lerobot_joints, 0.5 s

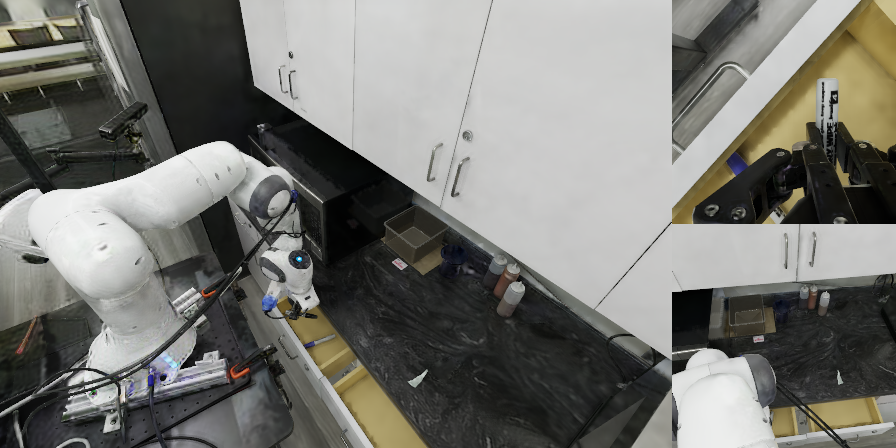R joints 20 88 9 -93 81 181 -20, 376 164 -59, -6 14 -99, 67 74 6, 16. Camera 144 -528 1036, 38 64 -67, 85 -52 -1
{"j1.pos": 19.8, "j2.pos": 87.6, "j3.pos": 9.0, "j4.pos": -92.7, "j5.pos": 80.6, "j6.pos": 180.7, "j7.pos": -19.8, "grip.pos": 18}

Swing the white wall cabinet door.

{"j1.pos": 26.4, "j2.pos": 95.5, "j3.pos": 3.0, "j4.pos": -83.2, "j5.pos": 74.9, "j6.pos": 175.8, "j7.pos": -9.4, "grip.pos": 0}
